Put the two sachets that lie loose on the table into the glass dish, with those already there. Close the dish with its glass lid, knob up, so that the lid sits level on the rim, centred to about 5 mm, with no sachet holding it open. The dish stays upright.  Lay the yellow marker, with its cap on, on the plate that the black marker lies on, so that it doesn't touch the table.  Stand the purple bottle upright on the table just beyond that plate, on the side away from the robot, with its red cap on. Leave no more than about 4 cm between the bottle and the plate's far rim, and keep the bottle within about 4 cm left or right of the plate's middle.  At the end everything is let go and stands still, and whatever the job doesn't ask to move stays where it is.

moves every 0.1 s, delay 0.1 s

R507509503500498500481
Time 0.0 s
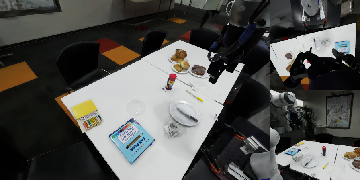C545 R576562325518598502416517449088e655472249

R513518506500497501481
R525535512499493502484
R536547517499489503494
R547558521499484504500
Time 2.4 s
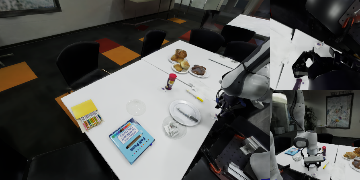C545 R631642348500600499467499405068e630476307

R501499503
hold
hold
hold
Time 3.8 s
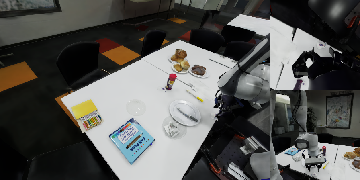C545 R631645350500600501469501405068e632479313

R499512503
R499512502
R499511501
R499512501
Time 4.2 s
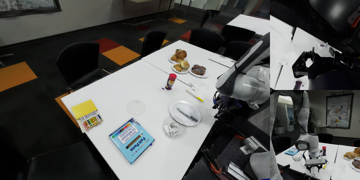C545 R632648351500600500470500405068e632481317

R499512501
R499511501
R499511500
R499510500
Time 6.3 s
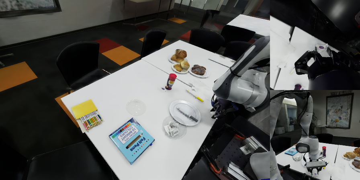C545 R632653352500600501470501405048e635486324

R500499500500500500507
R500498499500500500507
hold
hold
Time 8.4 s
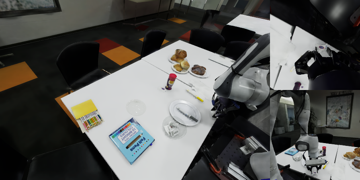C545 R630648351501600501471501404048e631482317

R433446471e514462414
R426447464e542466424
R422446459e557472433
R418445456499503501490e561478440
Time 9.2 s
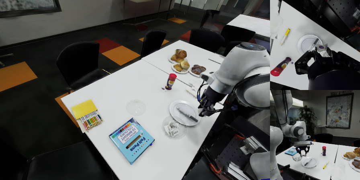C545 R589623333499600499472499404048e639468285

R424488474
R434520480500502497490
R441547485500502496490
R459566494500502496490
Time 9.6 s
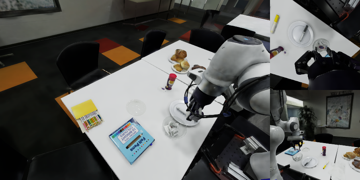C545 R568617322496600499472498404048e637468281

R471576502501502496490
R483570508502501496490
R489559511502500496490
R492542512
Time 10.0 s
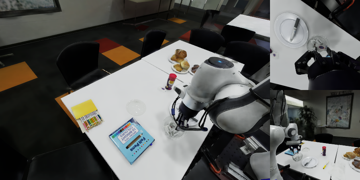C545 R560633319498600499469499405048e615473286

R493530512
R494520511
R494515509
R495512508
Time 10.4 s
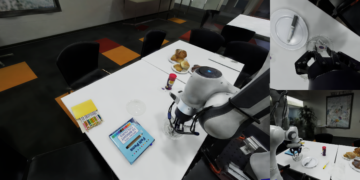C545 R560640320500600500469500405048e606478288

R495511507
R495510507
R496510507
R496510506
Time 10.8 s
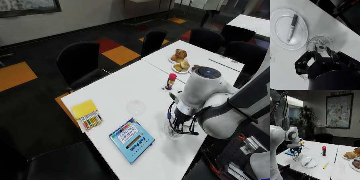C545 R559640320500600500469500405048e605479289

R497510506
R498508504
R498505502
hold
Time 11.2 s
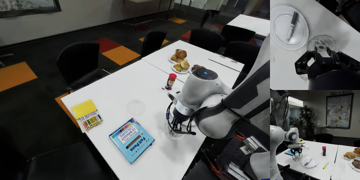C545 R559643322500600500469500405048e603480290

hold
R500497499
R501497499
R501497499
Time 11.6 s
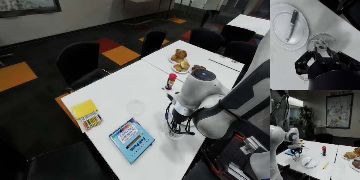C545 R558643322500600500470500405048e602481291

R501497499
R501497499
R501497499
R501497499
R501497499
R502498499
R502499499
R503499499
R502500499
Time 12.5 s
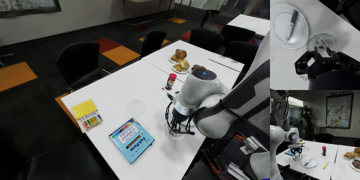C545 R558643322500600500470500405048e602480291

hold
hold
hold
hold
R500500500500500500514
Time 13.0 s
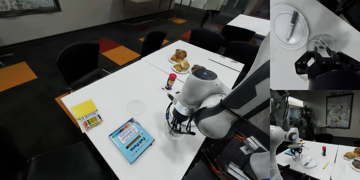C545 R559643322500600500470500405048e603480290

R500500500500500500513
R500500500500500500513
hold
hold
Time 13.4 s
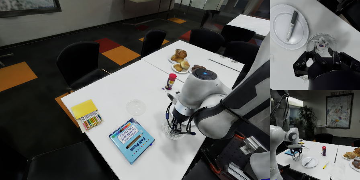C545 R559643322500600500470500405061e603480290

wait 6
R501489501
R501478501
R506460506500501500500
R510445510500503500500
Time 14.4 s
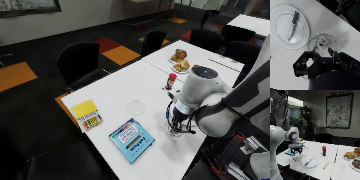C545 R559639323500600501470501405061e608478289

R524441524500509500500
R537443536499513500500
R549462548499517500500
R556479556500520500500
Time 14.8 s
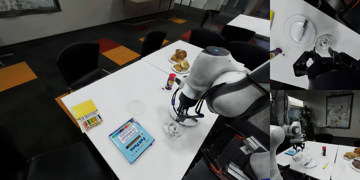C545 R564625331500600500462500407061e620472287

R558499561500522500500
R558513563501522499500
R555522564500522498500
R553528568501522498500
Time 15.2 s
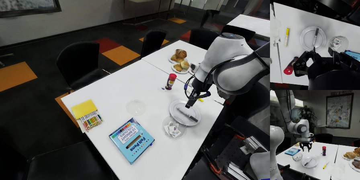C545 R582622348498600499442498419061e629470290

R551532573502520497500
R551535576502519496500
R552538577502516496500
R550539576502514496500e471536561
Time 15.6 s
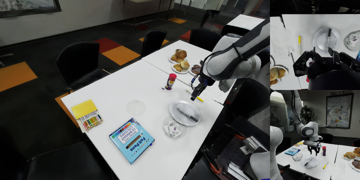C545 R600629367497600499423497436061e623475300

R544540569502508496500e479537560
R539539561501504497500
R527537547
R517534536
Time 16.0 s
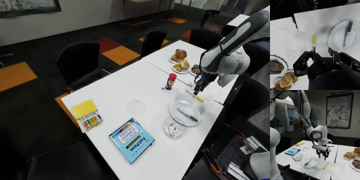C545 R613637384499600500418499442061e619482312

R507526524
R501519517
R499513512
R499510510
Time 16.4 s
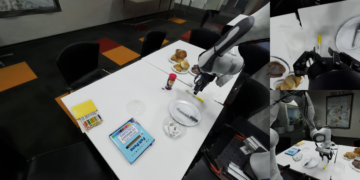C545 R615641387499600499418499442061e618486318

R500509509
R501509509
R501509507
R501507505
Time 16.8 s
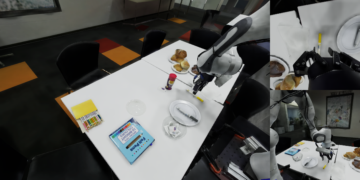C545 R615642389499600500419499442061e617487319

R501504503
hold
hold
R499498499
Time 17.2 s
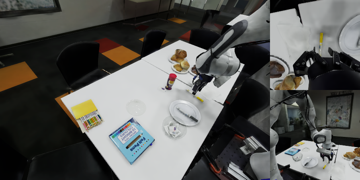C545 R615644390500600500419500442061e616488321

R499498499
R500498499
R500498499
R500498499
R500498499
R500498499
R500498499
R500498499
R500498499
R500498498
R500498498
R500499498
R501500497
R501500497
R501500498
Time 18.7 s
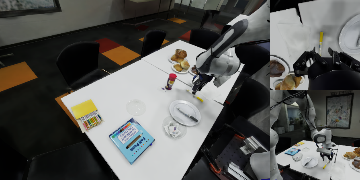C545 R615644390500600500419500442061e617488321

hold
hold
hold
R500507500500499500474
R500515500500499500474
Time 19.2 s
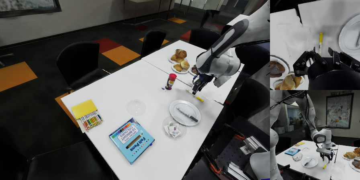C545 R615644390500600500419500442059e617488321

R499519501500498500477
R500523502500498499487
R500522504
R500520505
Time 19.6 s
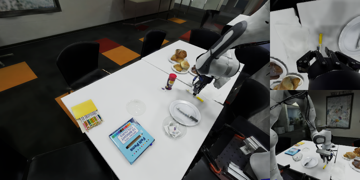C545 R615647388499600499420499440034e617489322

R499517507
R498515508
R498513509
R498511509
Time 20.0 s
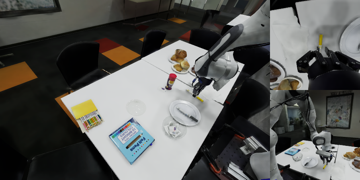C545 R615649388499600499420499440034e616491323

R499510509
R499509508
R499509508
R499509507
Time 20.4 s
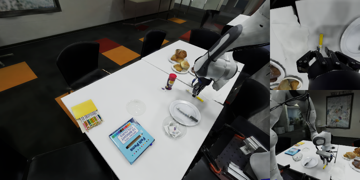C545 R615649388499600500420499440034e616491324

R499507505
R500504503
hold
hold
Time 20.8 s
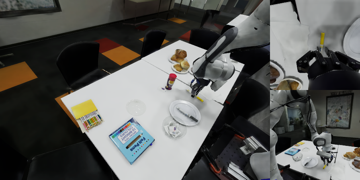C545 R615652390500600500420500440034e615493326

R500498499
R500498499
R500498498
R500498498
R500498498
R500498498
R500498498
R500498498
R500498498
R500498498
R500498498
R500498498
R500498499
hold
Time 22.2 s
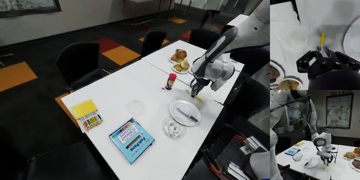C545 R615652390500600500420500440034e615493326

hold
hold
hold
hold
R500501500500500500466
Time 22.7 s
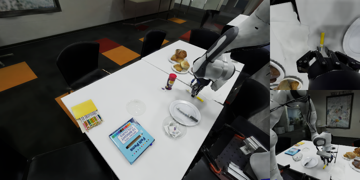C545 R615651390500600500420500440034e615493326

R500501500500500500466
R500501500500500500470
R500501500500500500480
R500501500500500500487
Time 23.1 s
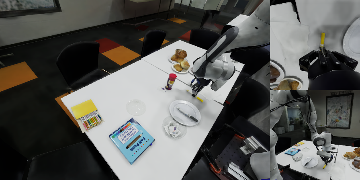C545 R615651390500600500420500440014e615493325

R500501500500500500487
R500501500500500500487
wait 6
R499490499
R499480499
R494463492
R490448484500498500490
R478443465499497500490
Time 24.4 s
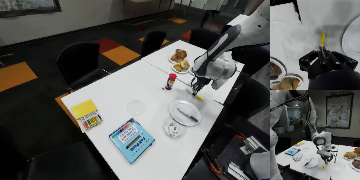C545 R615647390500600501421501439014e616490323

R468442449498496500490
R459455434498496500490
R456467425498496500490
R458492425498496500490
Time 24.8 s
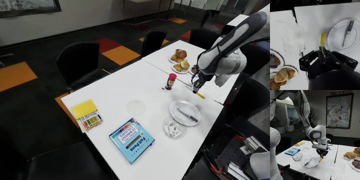C545 R603633377500600501425500434014e618480308

R462511430499496500490
R474529450
R483542467
R493542486
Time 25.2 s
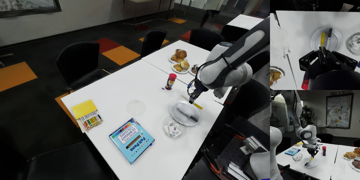C545 R592636359498600500428499431014e617477302

R500540498
R502530505
R500521509
R497514509
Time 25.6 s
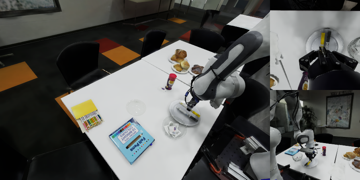C545 R593647355500600500428500431014e611483308

R496510508
R496508507
R496507506
R497506506
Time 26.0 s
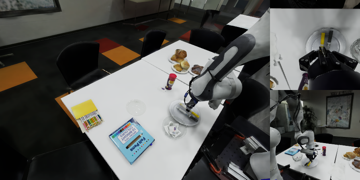C545 R592648355500600500428500431014e610484310

R497505506
R497504506
R497504506
R497504506
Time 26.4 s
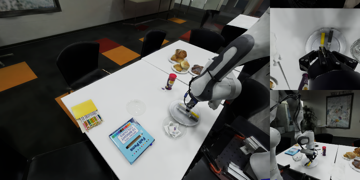C545 R592649355499600500427500431014e609485310

R497504505
R498503504
R499502502
hold
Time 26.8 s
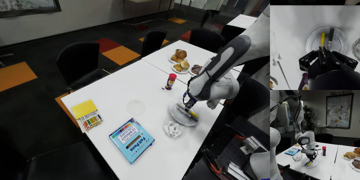C545 R591649357499600501427500431014e609485311

hold
hold
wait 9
R501500499500500499517
R501500499500500499517
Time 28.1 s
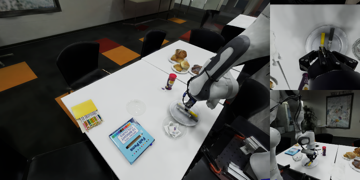C545 R591650357500600501427500431014e608486311

R501500499500500500517
R499499499500500500508
R498497500
R498497501
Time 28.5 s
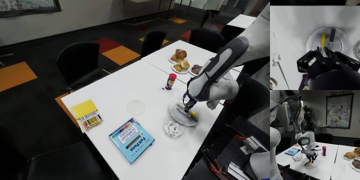C545 R592650357501600500427501431031e608486311

R498497501
R498497501
R498497501
R498497501
R498497501
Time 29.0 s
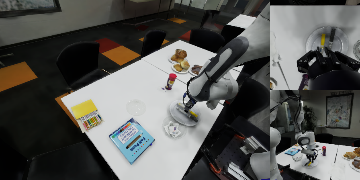C545 R592650357500600500427501431031e608486311

R498497500
R499498499
R500488500
R500477500
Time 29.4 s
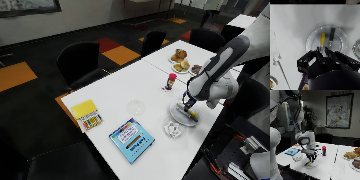C545 R591649357500600501428501431031e608485310

R498459507
R495443512
R489435526
R483433538
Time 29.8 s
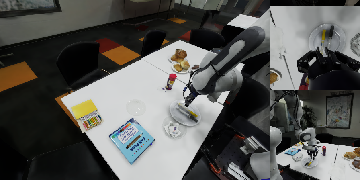C545 R590639362501600501428502431031e611481304

R478443555
R475455569
R473470578
R472481584
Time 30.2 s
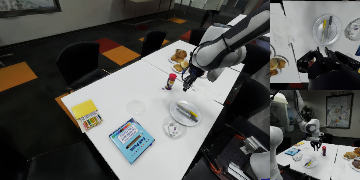C545 R582618379497600501427498432031e618476300

R475494581499499496500
R477503577499498496500
R480514561499498497500e468536541
R482521547498498498500e474533537
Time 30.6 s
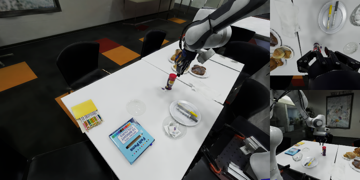C545 R576612397499600502426500432031e613480305

R488521530
R492518518
R494514510
R495511506
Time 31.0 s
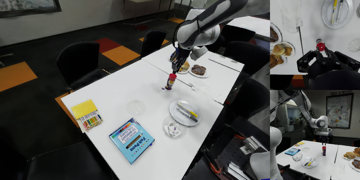C545 R574615406501600501427501432031e608486312

R496509504
R498508504
R499506503
R500504502
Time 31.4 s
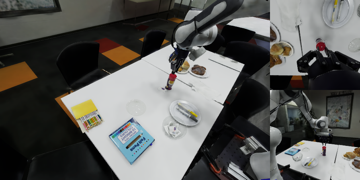C545 R573617406500600500427500431031e608487313

hold
hold
hold
R500498499
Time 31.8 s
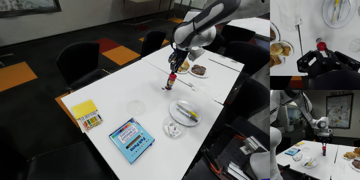C545 R572618407500600500428500431031e607488314

R500498499
hold
hold
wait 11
R500503498500500500540
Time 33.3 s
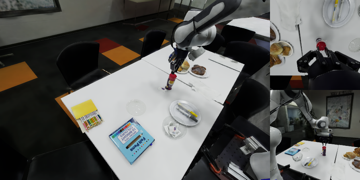C545 R572617407500600500428500431031e607488314

R499505498500500500540
R499511498501500500540
R498517498501500500531
R497527500501500500522
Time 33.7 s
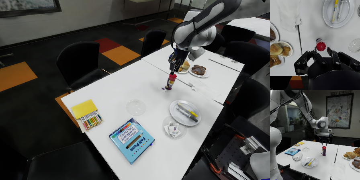C545 R572618406500600499428499431057e607488314

R497535503501500500513
R498541505
R499544507
R500539509
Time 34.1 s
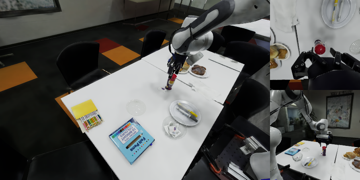C545 R572627404500600498427499431075e605491316

R500534510
R499525511
R497518511
R496513511503499501500
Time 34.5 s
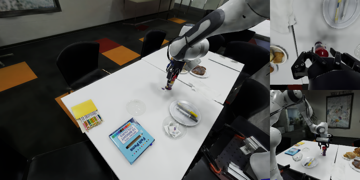C545 R573633404501600498427499432075e603494318

R496509511503499501500
R497508510
R498508510
R498508510
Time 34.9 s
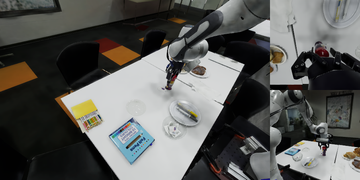C545 R572634404501600498427499431075e602495319

R498508510
R498507508
R499506506
R499503504
